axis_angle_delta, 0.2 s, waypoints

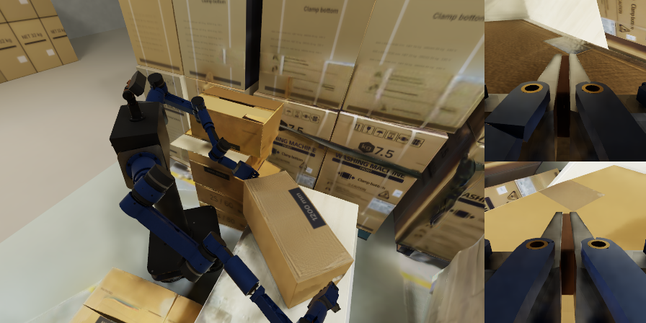R 606 -727 237, 65 42 -63, -66 -9 -75, 0. L 510 -130 234, 76 -8 -65, 65 21 73, 0. Camera 195 -957 1150, 18 73 -66, 97 -24 0

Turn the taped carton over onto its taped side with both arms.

right position: -1.1 -0.4 -0.5; rotation: 0.18 0.68 0.71 0.6
left position: -1.4 -0.1 -0.5; rotation: 0.53 -0.08 -0.84 0.3
